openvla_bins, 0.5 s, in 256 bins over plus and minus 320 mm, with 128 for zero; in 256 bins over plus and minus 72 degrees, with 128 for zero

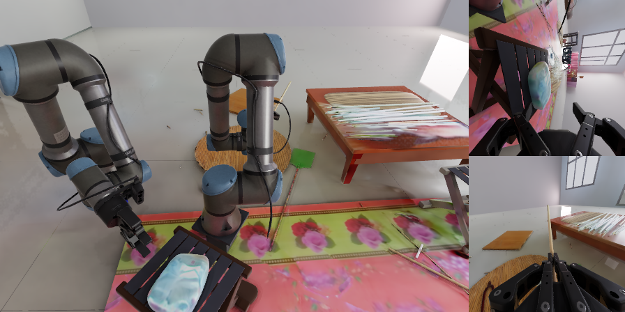R 190 -218 1282, 48 -23 85, 85 34 -39, 7. L -218 238 650, 72 64 -25, 29 -61 -74, 88. Camera 908, 0 -80 -60

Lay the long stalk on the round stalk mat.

95 160 177 102 116 126 0 128 128 128 128 128 128 255
